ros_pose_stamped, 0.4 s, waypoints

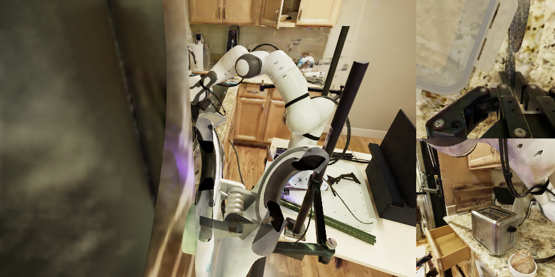R 655 -273 13, 0 0 -100, -4 100 0, 15. Camera 118 853 759, 30 -77 -57, -93 -36 0
pose: {position: {x: 0.6548, y: -0.2734, z: 0.0134}, orientation: {x: -0.022, y: 1.000, z: 0.001, w: 0.001}}
gripper: {position: 0.0152}

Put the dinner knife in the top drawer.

pose: {position: {x: 0.6487, y: -0.2587, z: 0.0394}, orientation: {x: -0.018, y: 1.000, z: 0.001, w: -0.001}}
gripper: {position: 0.0000}
